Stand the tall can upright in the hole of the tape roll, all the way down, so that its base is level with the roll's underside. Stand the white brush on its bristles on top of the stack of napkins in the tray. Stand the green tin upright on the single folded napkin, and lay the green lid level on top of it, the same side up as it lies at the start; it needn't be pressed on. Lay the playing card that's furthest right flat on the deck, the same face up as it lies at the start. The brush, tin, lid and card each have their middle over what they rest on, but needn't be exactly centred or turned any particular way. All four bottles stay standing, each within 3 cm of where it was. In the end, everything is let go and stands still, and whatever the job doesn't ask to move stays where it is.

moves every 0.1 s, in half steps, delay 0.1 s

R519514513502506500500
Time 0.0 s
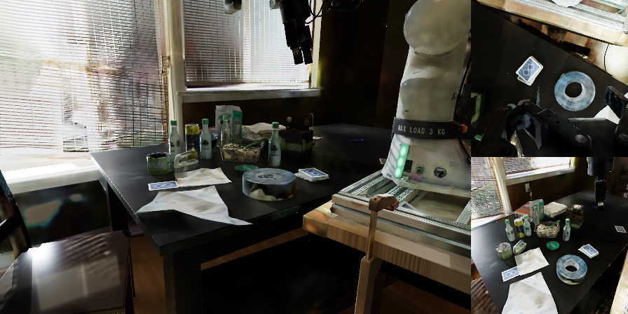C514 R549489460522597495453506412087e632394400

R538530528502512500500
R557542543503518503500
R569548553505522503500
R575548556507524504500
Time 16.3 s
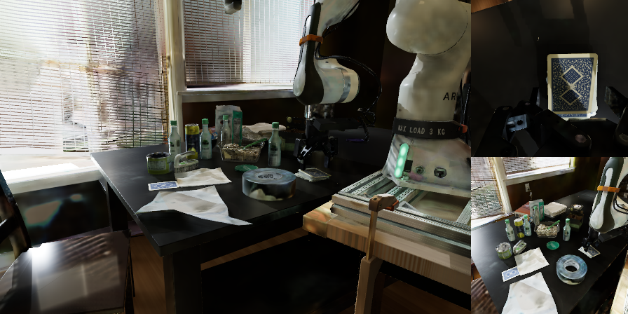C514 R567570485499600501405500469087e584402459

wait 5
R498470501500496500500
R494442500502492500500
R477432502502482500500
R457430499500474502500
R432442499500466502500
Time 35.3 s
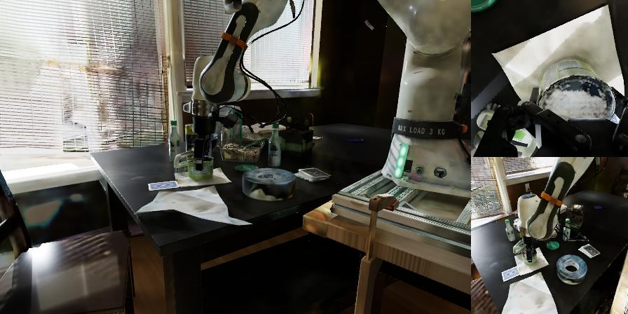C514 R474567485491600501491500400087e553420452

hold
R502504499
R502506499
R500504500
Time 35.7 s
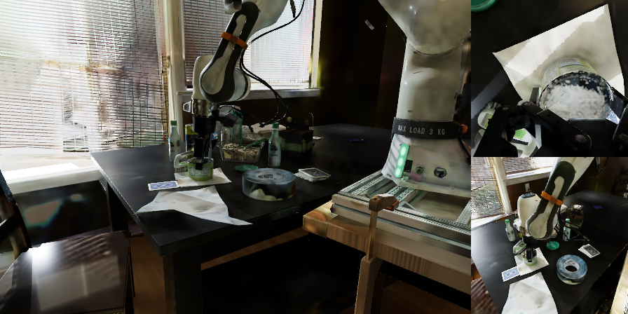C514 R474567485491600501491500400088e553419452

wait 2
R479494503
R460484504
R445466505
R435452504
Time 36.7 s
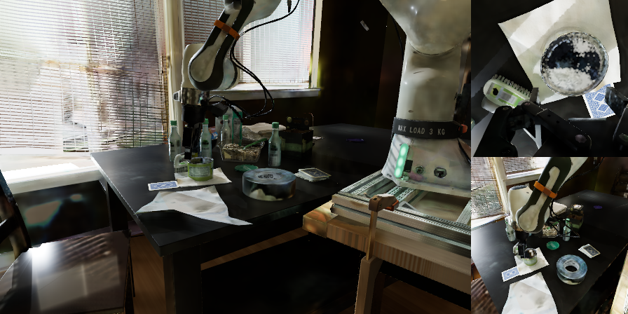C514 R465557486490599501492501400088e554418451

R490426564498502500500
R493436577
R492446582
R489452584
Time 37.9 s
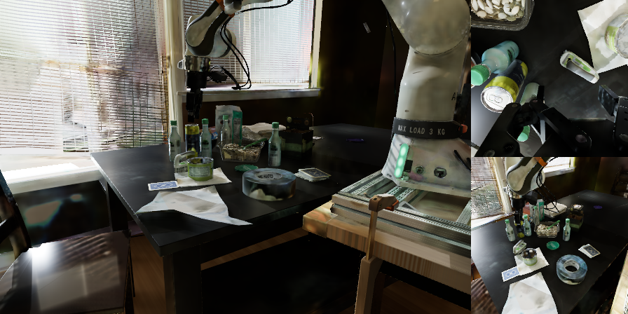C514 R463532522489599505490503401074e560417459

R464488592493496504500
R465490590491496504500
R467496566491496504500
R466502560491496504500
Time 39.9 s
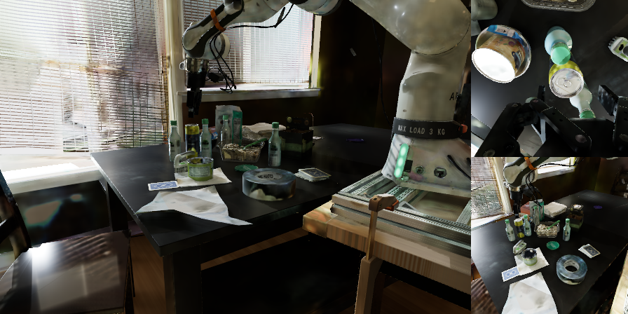C514 R459532551488599504490503401073e555437472

R487506501493498504500
R491502504
R493500504
R495498503
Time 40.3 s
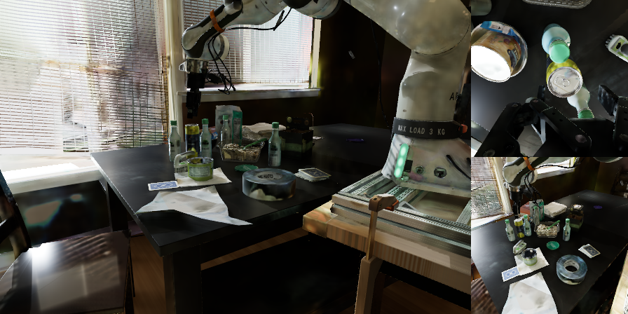C514 R458533550487599501491500400073e554439473

R496496499
R499498496
R501498496
R501500496
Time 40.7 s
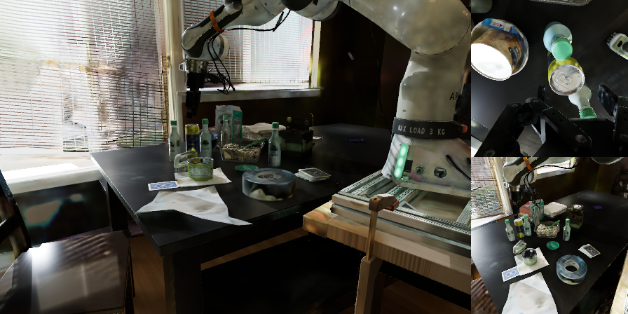C514 R457533551486599501491500400073e554440473

R503500497
R503500497
R503500497
R502500499
R504500499
R504500499
R504500499
R503500497
R503500497
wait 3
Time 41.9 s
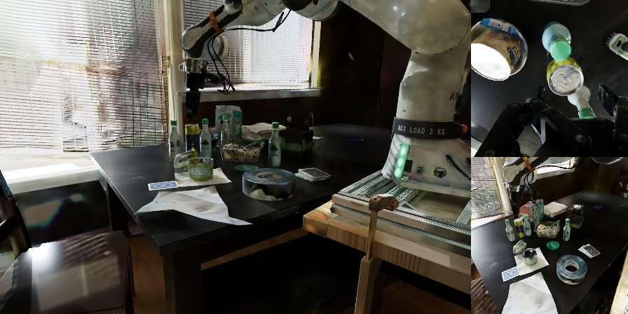C514 R457533551486599500491499400073e554440473

R502496500
R502496500
R501516504
R498532508
R498534510
R493542511
R491544512
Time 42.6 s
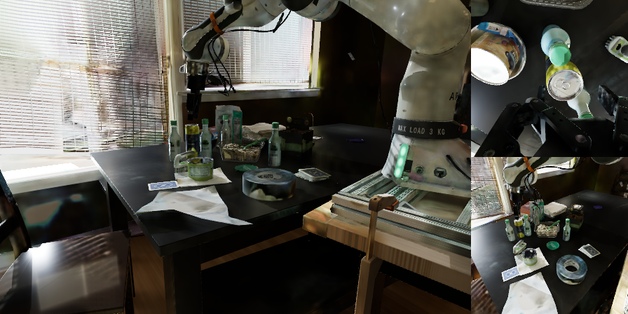C514 R458536550487599499491498400073e554440474

R488544514
R486538515
R485534517505500503500
R485530517505500503500
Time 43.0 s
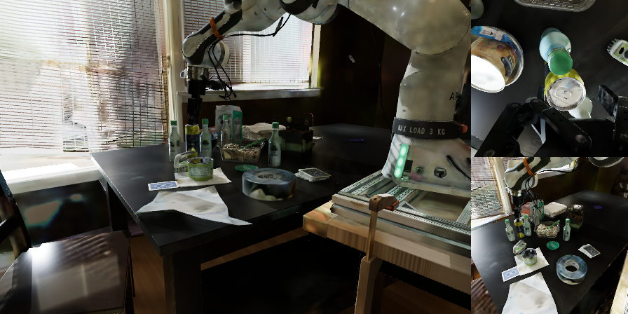C514 R459540550488599499490498400073e554442474

R485530517505500503500
R485530517505500503500
R483530516505500503500
R483524516505500503500
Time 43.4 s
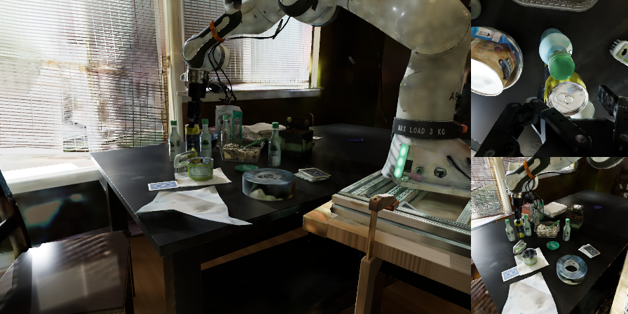C514 R459543550488599499490498401073e553443474

R483520516505498503500
R483514516505498503500
R483512516505498503500
R483510518505498503460
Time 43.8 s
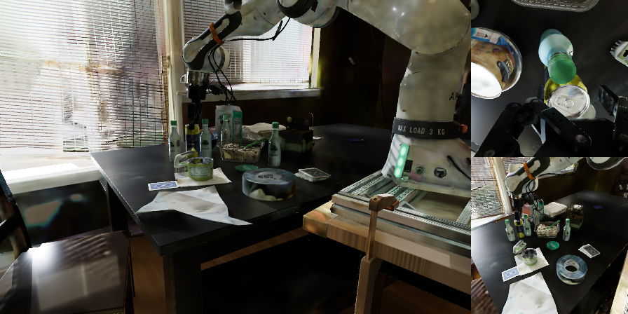C514 R459544550488599499490497401073e553444475

R483510518505498503460
R485510517505498503460
R489510512504498501460
R492510508504498501460
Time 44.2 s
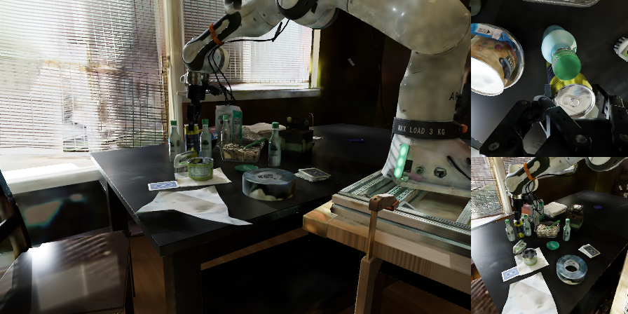C514 R458544551487599500490498400058e553445475

R494510507504498501460
R497510505502500500460
R499510506
R499510506
R499510504
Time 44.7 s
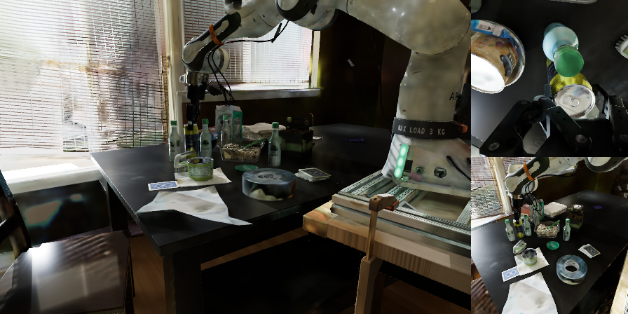C514 R457544551486599500490499400058e553446475

R501510504
R501510502
R501510502
R501510502
R501510502
R501510502
R501510502
R502510500
R504510501
R500492502
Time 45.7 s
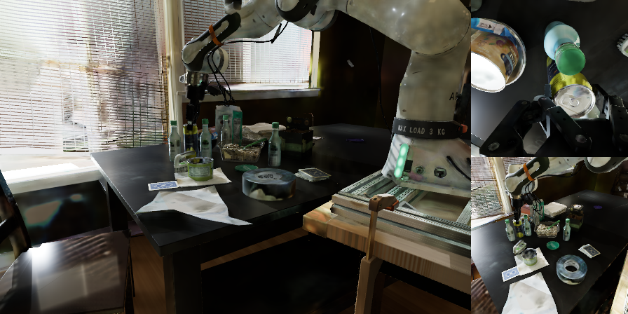C514 R457544552485599500490499400058e553446475

R498474501
R496446501
R496420501
R498392500
R503372495
R510360486499492496490
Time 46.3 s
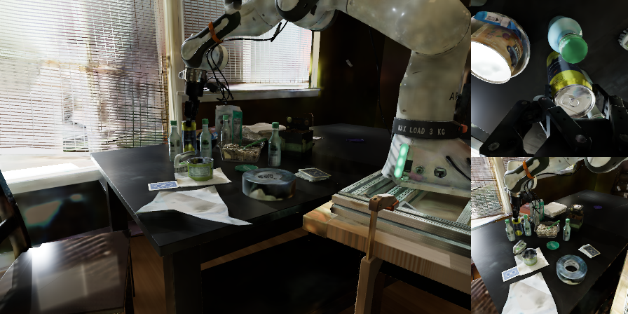C514 R455539553484599502491500400058e553446475

R516358479498486493490
R529378452498478493490
R538398429497476495490
R552420408497474495490
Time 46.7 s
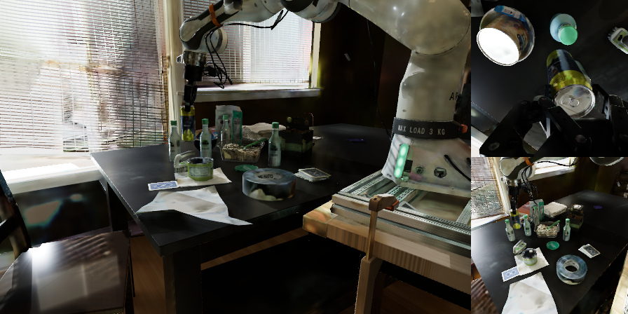C514 R454525552484599502497501400058e554439473

R566434393495474495490
R575444389497472495490
R582448387499470496490
R590454389500470498490
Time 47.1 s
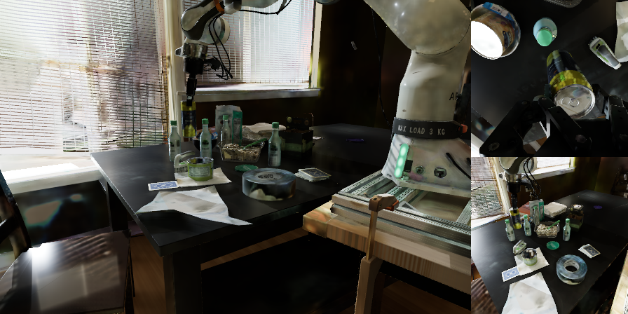C514 R458520542485599498510500401058e558428469

R594458390500470498490
R600462391500472498490
R602464392500474498490
R601468394500476498490
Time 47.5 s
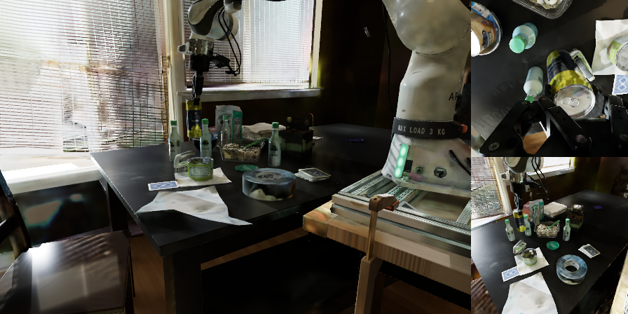C514 R465518529486599496525500403058e565416463

R601470394500478500490
R601472395500480500490
R603474396500482502490
R602474398500482502490
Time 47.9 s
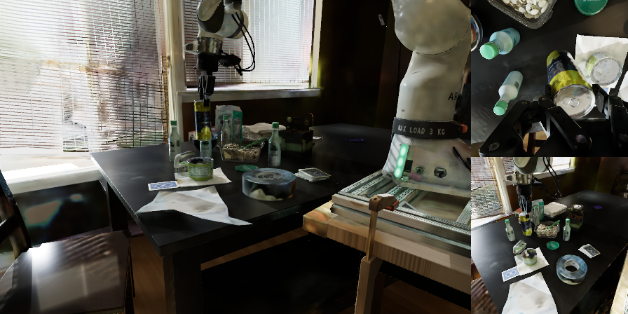C514 R475519518488599495536500407058e572407457

R602476398500482502490
R602476398500482502490
R600478399500482502490
R599480401500480502490
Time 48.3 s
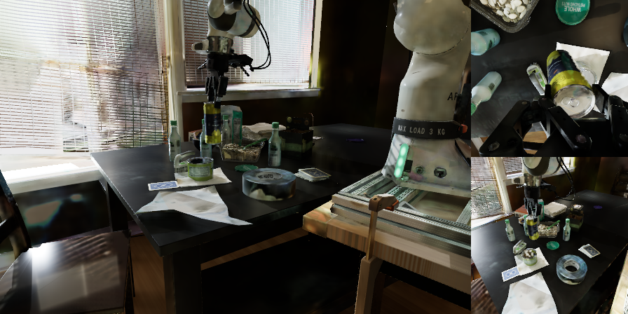C514 R484519506489599493546499411058e578400450

R599480403501480502490
R598482405501480502490
R598484405501480502490
R600484406501478502490
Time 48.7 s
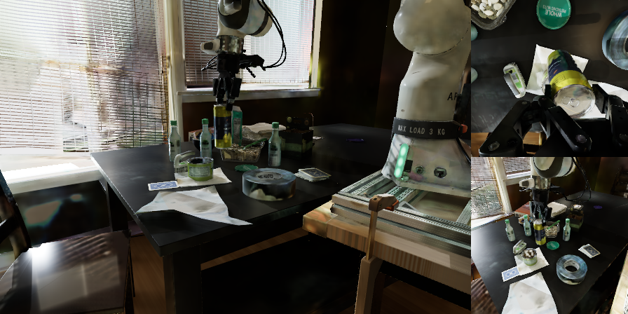C514 R494521494490599491556499417058e584395443

R600486408501478502490
R598488407501478502490
R597490409501478502490
R593492408503478505490
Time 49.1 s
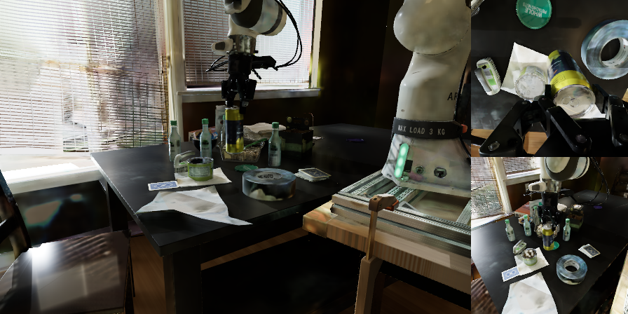C514 R503522483491599489566498425058e590391435

R593492408503476505490
R591494408503476505490
R591494409503478503490
R574490434503486503490
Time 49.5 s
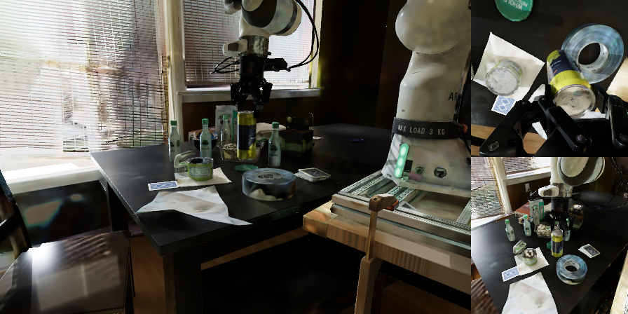C514 R512524471493599488576498435058e596389427

R569492441503490503490
R563494448503492505490
R558498449503492505490
R552496455503494505490
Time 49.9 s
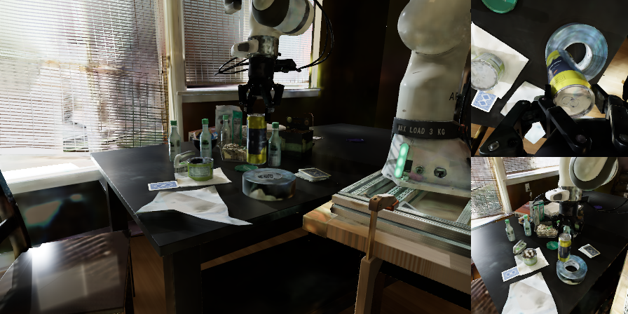C514 R519526463494599487581498441058e601388421

R546500464503496505490
R540502471503498505490
R537504476501498504490
R534504478
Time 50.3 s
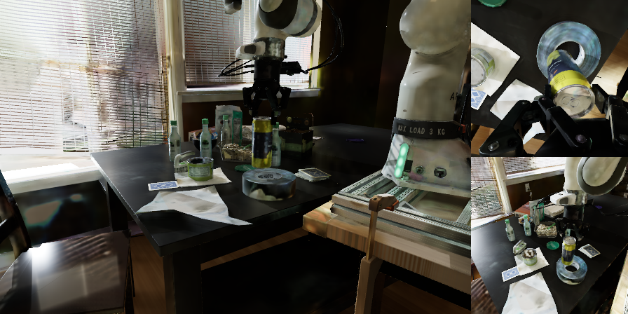C514 R522528459494599488583498445058e603388419

R534504480501498502490
R532504479
R530504479
R527502482
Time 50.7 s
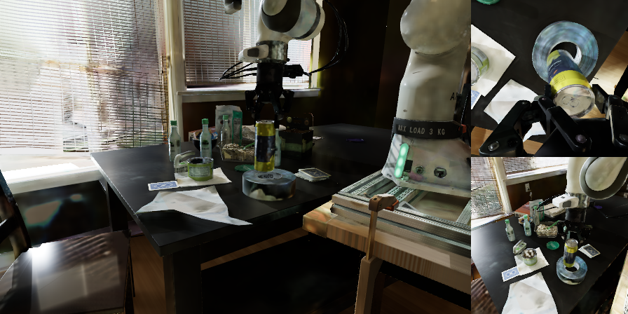C514 R524530458494599488585498447058e603388419

R524498486
R523494489
R521492489
R521492489
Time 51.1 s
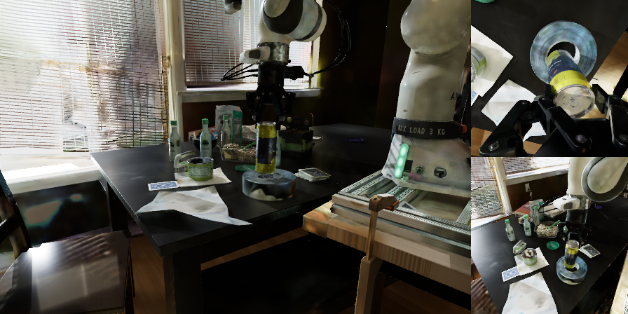C514 R525531457494599488585498447058e603388419

R518492492
R516490496
R509490498
R502492499
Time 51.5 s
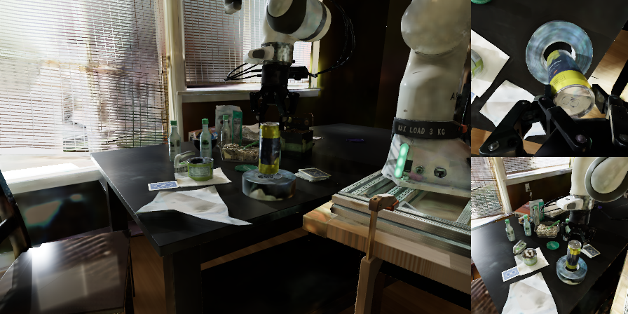C514 R527530456493599488584499446058e605388417

R500496500
hold
hold
R498504500
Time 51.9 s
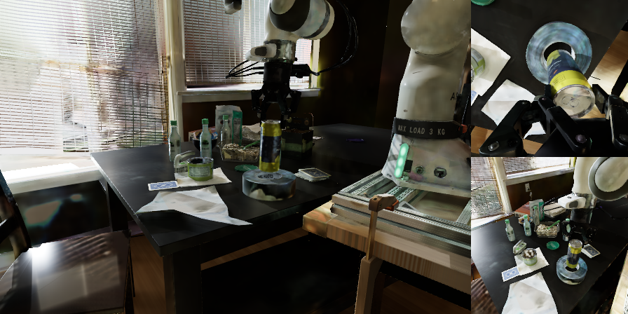C514 R528529456492599489584501446058e607388415

R498504500
R497512503
R497522505
R496534507
R496542509
R496550509
R496554507
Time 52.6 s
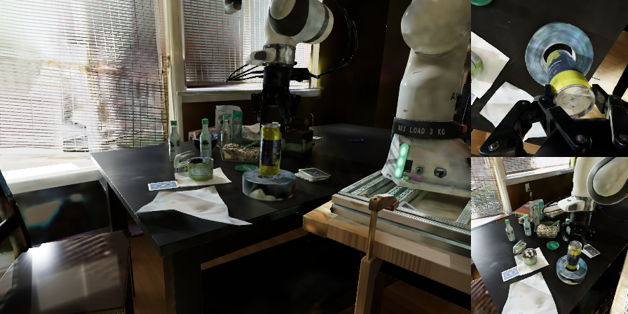C514 R528532456493599489584500446058e604388418

R495554505
R495552505
R495548503
R493546502
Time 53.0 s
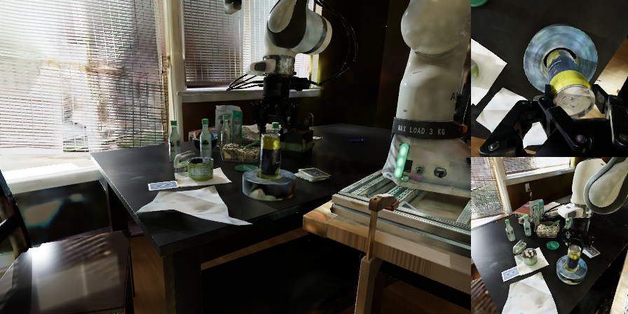C514 R528539457493599489584500445058e598389423

R493532502
R491522502
R491512502500498502530
R489506503500498502530
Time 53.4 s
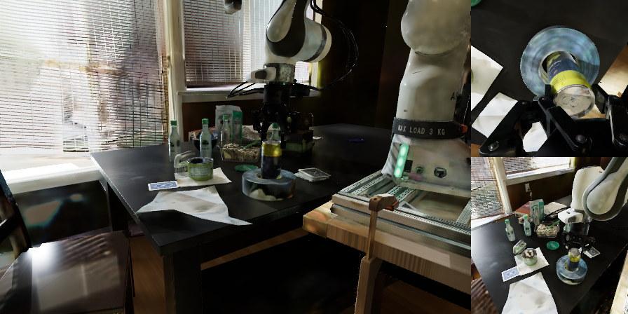C514 R528544457493599488584499445058e594389427

R489502503500498502530
R492504500500498500522
R494506499498498500512
R498508500
